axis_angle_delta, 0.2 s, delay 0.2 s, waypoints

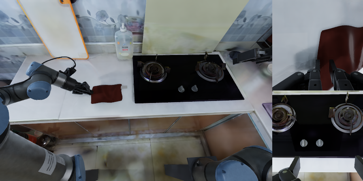R 379 -449 374, 48 0 -88, 0 -100 0, 88. L 482 249 20, 3 -62 -79, 3 -79 62, 18. Camera 69 -3 701, 52 -6 -85, -6 -100 3

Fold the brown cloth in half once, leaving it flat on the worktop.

left position: 0.0 -0.1 -0.1; rotation: 0.76 -0.65 -0.04 0.5; gripper: 0.0
